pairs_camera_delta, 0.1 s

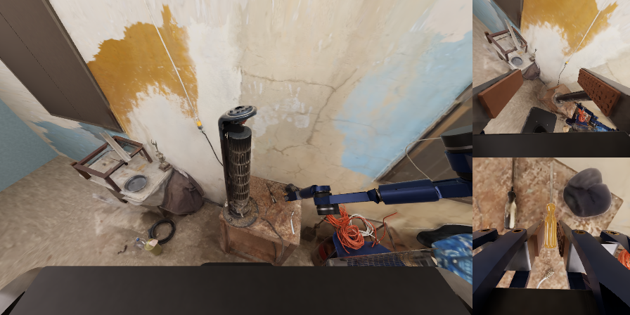R 299 234 923, -9 35 93, 98 -15 15, 17. L -487 -140 237, 7 -5 100, 83 -55 -9, 75. Base. Camera 858, 0 -71 -71

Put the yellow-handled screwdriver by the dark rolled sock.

R: position x=+1 y=+5 z=+7 grip=-17 | L: position x=+0 y=+0 z=+0 rotation rx=+0.0 ry=-0.1 rz=+0.0 | base forward=+0 left=+0 turn_left=+0.0
